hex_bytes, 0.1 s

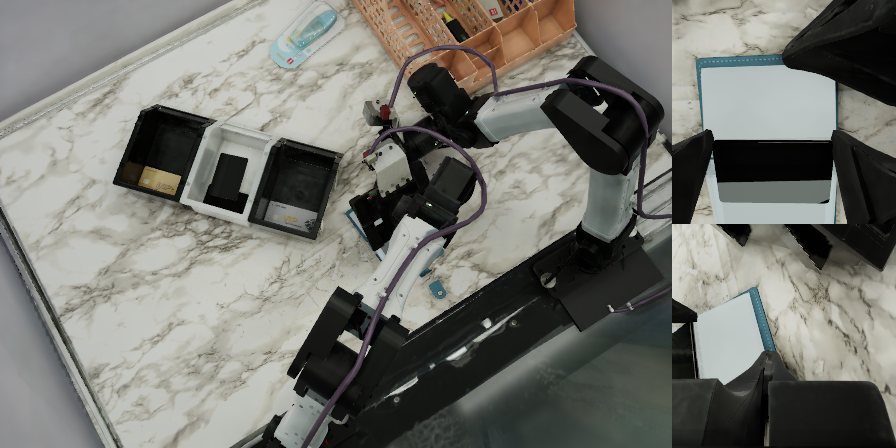R 80 1041 348, -82 36 -45, -25 50 83, 0. L 96 1023 288, -33 81 49, 84 2 54, 85. Camera 1062, 0 97 25, 100 0 0

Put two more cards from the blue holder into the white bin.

800800800800800800FFF84E7F67D37FF8358061A0
